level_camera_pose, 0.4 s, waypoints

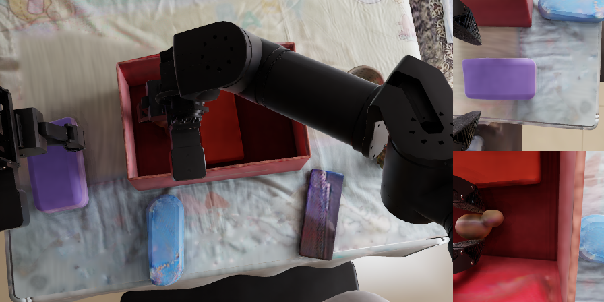R -109 992 256, -22 97 6, -97 -21 -14, 39. L -284 899 171, 0 100 0, -99 0 -17, 92. Camera 1014, 0 98 19, 100 0 0
R473748314478597506403479486039 L429725293500600500401500483092

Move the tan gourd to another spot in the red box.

R478739313478597503406480472029
